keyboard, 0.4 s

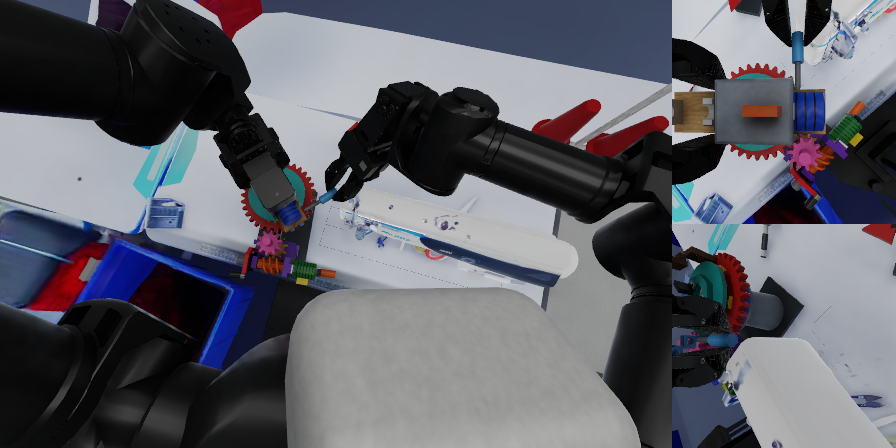R -5 648 201, -41 88 -25, 53 0 -85, 16. L -138 608 223, 0 100 -1, -85 0 -52, 48. Camera 863, 0 98 20, 100 0 0

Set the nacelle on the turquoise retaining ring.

R> x16 L> f5 x14
